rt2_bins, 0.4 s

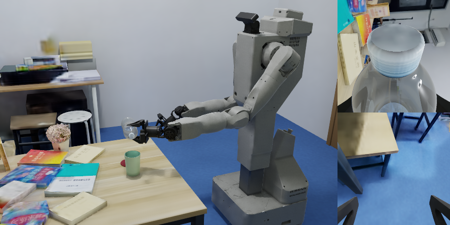R 585 -290 -46, 76 -10 -64, 2 -98 18, 89. L 903 184 202, 87 -50 -4, 1 -7 100, 64. Base. Camera 1296 1732 882, -34 -87 -34, -93 36 0

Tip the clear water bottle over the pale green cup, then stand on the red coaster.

0 128 128 128 128 128 128 3 128 127 128 129 128 128 128 128 128 128
